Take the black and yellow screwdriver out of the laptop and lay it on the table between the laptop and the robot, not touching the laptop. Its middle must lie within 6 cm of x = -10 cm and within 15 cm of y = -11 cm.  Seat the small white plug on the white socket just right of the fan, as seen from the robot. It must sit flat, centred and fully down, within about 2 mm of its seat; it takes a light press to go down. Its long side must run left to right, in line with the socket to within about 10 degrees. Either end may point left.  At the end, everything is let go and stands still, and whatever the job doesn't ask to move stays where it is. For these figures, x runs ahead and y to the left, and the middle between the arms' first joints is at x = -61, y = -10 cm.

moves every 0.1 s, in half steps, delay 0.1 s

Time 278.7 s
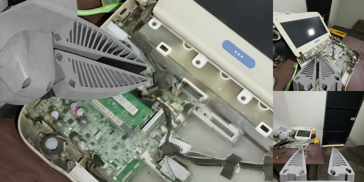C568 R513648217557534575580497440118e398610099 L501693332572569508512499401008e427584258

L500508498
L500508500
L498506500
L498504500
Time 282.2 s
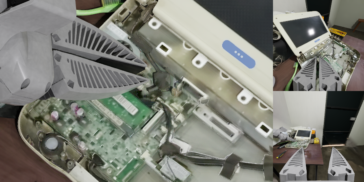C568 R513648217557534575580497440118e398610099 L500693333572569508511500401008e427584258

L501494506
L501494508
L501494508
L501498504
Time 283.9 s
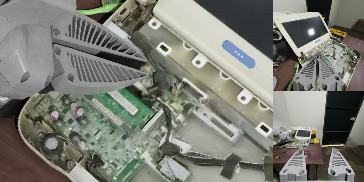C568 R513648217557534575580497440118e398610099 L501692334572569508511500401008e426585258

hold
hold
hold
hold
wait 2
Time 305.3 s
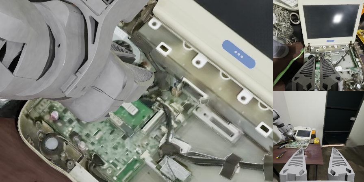C568 R513648217557534575580497440118e398610099 L500692334533589531570500428009e430566252

L499502506500500502507e502520498
L500502508e503520495
L507506497
L504504499
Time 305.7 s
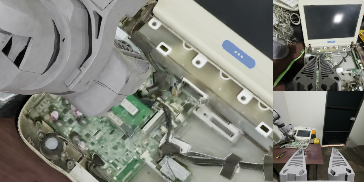C568 R513648217557534575580497440118e398610099 L500692335532589532570500428004e430569252

L500502502
L499502506
L499504506
L497506505
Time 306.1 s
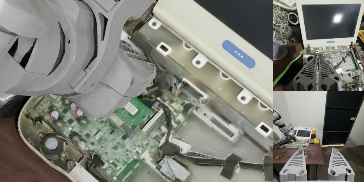C568 R513648217557534575580497440118e398610099 L501693335532589531569500428004e430570252

L497504505
L497502505
L496504503
L496502503
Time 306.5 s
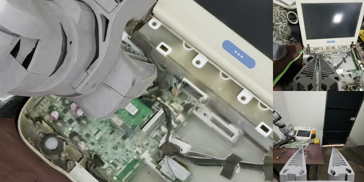C568 R513648217557534575580497440118e398610099 L501694335532589531570500428004e430571253

L497502505
L497502505
L496502503
L494504503
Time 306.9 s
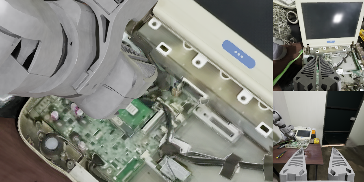C568 R513648217557534575580497440118e398610099 L502694335532589531570500428004e430572253

L494504503
L496502503
L496502503
L494504503
L494502503
L494502503
L494504503
L494502503
L494502503
L494502503
L494502503
L496502501
L496502503
L494504501
L494506501
L494506501
L494506499
L494506499
L494506499
L494506499
L494506499
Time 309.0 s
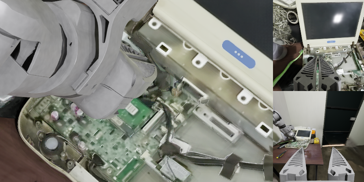C568 R513648217557534575580497440118e398610099 L502694335532589531570500428004e430572253

L494506499
L494506499
L494506499
L494506499
L494506499
L494506499
L494506499
L494506499
L494506499
L493506497
L493508497
L493508495
L493510495
L493510495
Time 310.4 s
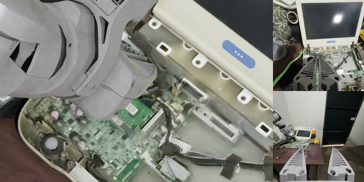C568 R513648217557534575580497440118e398610099 L502694335533589532569500428004e430572253

L493510495
L493510495
L493510495
L493510495
L493510495
L493510495
L493510495
L493508495
L493508495
L493510495
L493510495
L493510495
L493506497
L496504499
L498502500
L498498502
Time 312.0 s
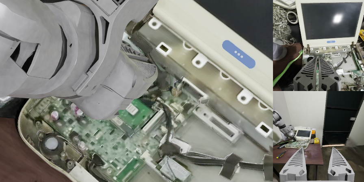C568 R513648217557534575580497440118e398610099 L502694335533589532569500428004e430572253

L496496503
L496494503
L499496506
L502496510
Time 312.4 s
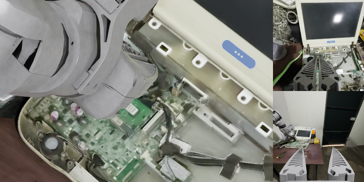C568 R513648217557534575580497440118e398610099 L502694335532589531570500428005e430572253

L500498508
L497502507
L498502509
L498502509e500522498
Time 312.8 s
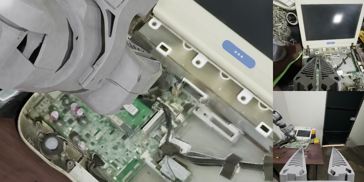C568 R513648217557534575580497440118e398610099 L503694336533589531570499428005e430574254

L497502507e501520496
L504506491
L501506496
L500504500
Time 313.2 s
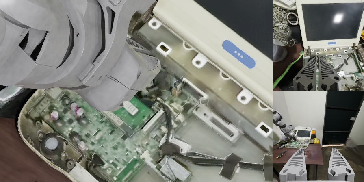C568 R513648217557534575580497440118e398610099 L502694337532589531570500428005e430576253

L500504500
L498502500
L496500501
L496498501
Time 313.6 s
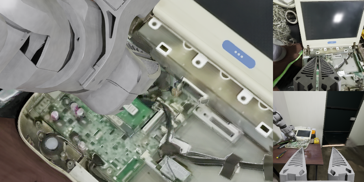C568 R513648217557534575580497440118e398610099 L502695336532590531570500428005e430577253

L500496500
L500494500
L500494502
L501492504
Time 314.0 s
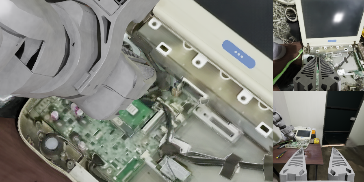C568 R513648217557534575580497440118e398610099 L501696335532590531570500429005e430575253

L501494504
L501494504
L503494504
L505494503
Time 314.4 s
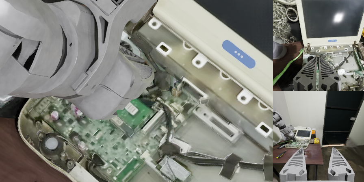C568 R513648217557534575580497440118e398610099 L501696335531590531570500429005e430574253

L504494501
L502496502
hold
hold
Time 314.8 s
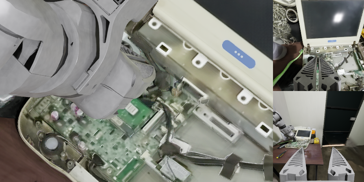C568 R513648217557534575580497440118e398610099 L501695335532590531570500428005e430574253

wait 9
L500498500
L502496502
L502490502
L500488498
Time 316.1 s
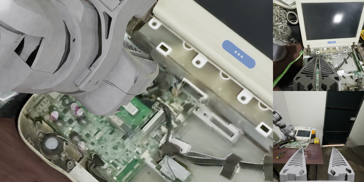C568 R513648217557534575580497440118e398610099 L502694336532589531570500428005e430574253

L498492498
L497498496
L495502497
L495502497
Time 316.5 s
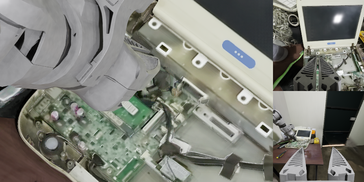C568 R513648217557534575580497440118e398610099 L502693337532589532570500428005e430573253

L497502496
L497502496
hold
hold
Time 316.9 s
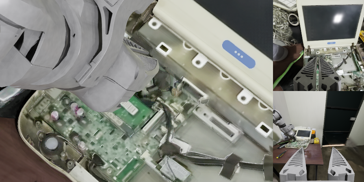C568 R513648217557534575580497440118e398610099 L502693336532589531570500428005e430573253

hold
hold
L497496496498500500532
L495490493498500500532
L495492495500500498516
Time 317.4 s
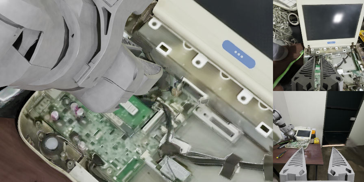C568 R513648217557534575580497440118e398610099 L501693335532590531570500428027e430572253

L498492500
L500494502
L500496502
L501496504
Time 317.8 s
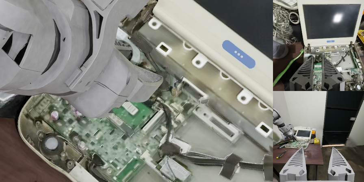C568 R513648217557534575580497440118e398610099 L500692334532590530570499428036e430569252

L500496502
hold
L500496502
L500496500
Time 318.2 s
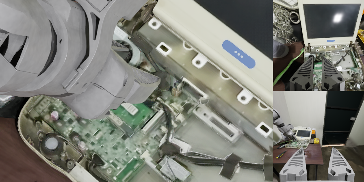C568 R513648217557534575580497440118e398610099 L500692334532590530570499428036e431568252

L502496502
L503496504
L503498504
L503498504
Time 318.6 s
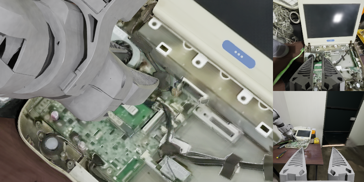C568 R513648217557534575580497440118e398610099 L499692333532590530570499428036e431567252

L503498504
hold
hold
hold
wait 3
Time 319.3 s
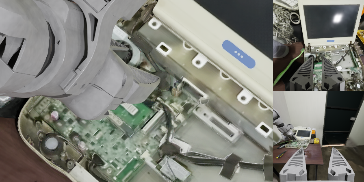C568 R513648217557534575580497440118e398610099 L500691334532589531570499428036e431567252

hold
hold
hold
hold
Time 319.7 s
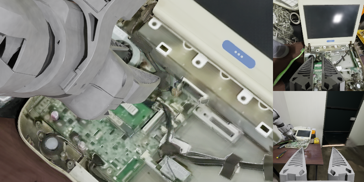C568 R513648217557534575580497440118e398610099 L500691334532589531570499428036e431567252

hold
hold
hold
hold
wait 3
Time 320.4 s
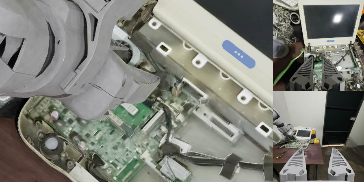C568 R513648217557534575580497440118e398610099 L500691334532589531570499428036e431567252

hold
hold
hold
hold
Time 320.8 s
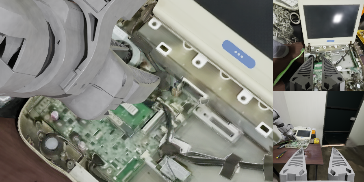C568 R513648217557534575580497440118e398610099 L500691334532589531570499428036e431567252

hold
hold
hold
hold
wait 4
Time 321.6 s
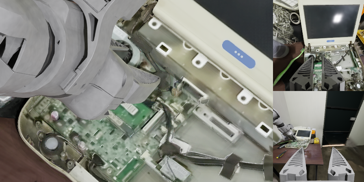C568 R513648217557534575580497440118e398610099 L500691334532589531570499428036e431567252

hold
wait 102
L495496495
L488492490
L486488490
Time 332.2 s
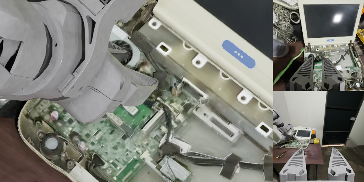C568 R513648217557534575580497440118e398610099 L499692333532590530570499428036e431566251

L486488492
L484492491
L484494489
L484496491
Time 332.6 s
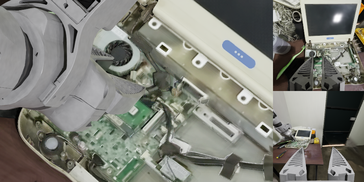C568 R513648217557534575580497440118e398610099 L495690330532590530570499428036e431560250

L486496492
L488496492
L488496492
L490498492
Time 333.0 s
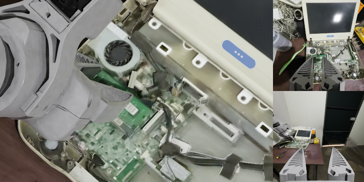C568 R513648217557534575580497440118e398610099 L492690328532590531570499428036e430556249

L490498492
L493498493
L493498495
L495498495
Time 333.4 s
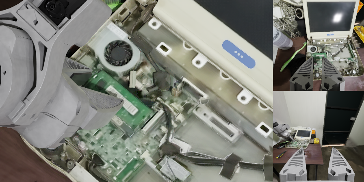C568 R513648217557534575580497440118e398610099 L490690327532590531570499428036e430554248

L495498495
L495498495
L497498494
L497498494
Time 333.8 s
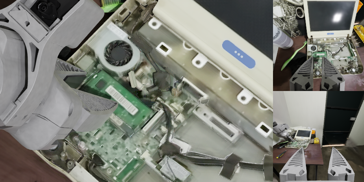C568 R513648217557534575580497440118e398610099 L489689326532590530570499428036e430553248

L497500494
L497500494
L497498494
L497498496500500500500
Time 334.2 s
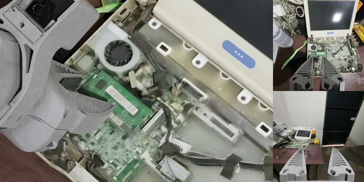C568 R513648217557534575580497440118e398610099 L488689325533590529569498428036e430552248

hold
hold
hold
hold
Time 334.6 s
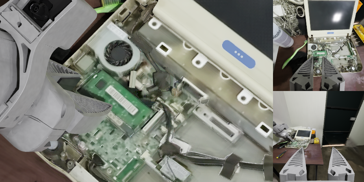C568 R513648217557534575580497440118e398610099 L488689325533590529569498428036e430552247

hold
hold
hold
hold
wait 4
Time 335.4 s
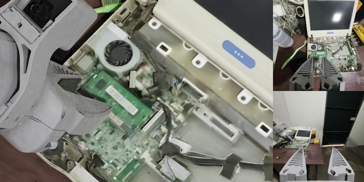C568 R513648217557534575580497440118e398610099 L488689325533590529569498428036e430552247

hold
hold
hold
hold
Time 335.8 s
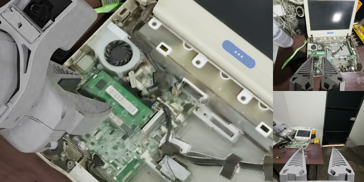C568 R513648217557534575580497440118e398610099 L488689325533590529569498428036e430552247

hold
hold
hold
hold
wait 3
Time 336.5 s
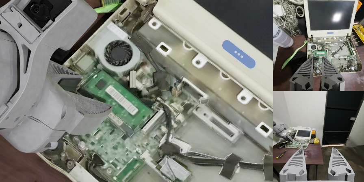C568 R513648217557534575580497440118e398610099 L488689325533590529569498428036e430552247

hold
hold
hold
hold
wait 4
